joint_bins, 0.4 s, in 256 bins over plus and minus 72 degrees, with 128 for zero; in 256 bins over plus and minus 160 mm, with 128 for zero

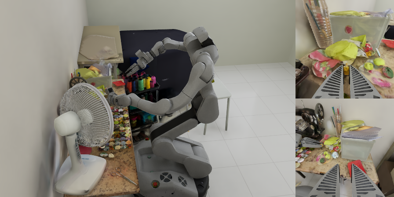R joints -122 -34 52 -137 48 -47 18, 283 -427 133, 81 15 -57, 18 -98 0, 35. L joints 31 15 57 -73 -31 26 -18, 491 -203 34, 43 -75 -50, -87 -50 -1, 16. Base. Camera 365 1553 1238, -10 -82 -56, -99 12 0

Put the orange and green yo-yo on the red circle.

128 128 128 128 128 128 128 76 136 149 120 95 121 140 130 21 128 128 128
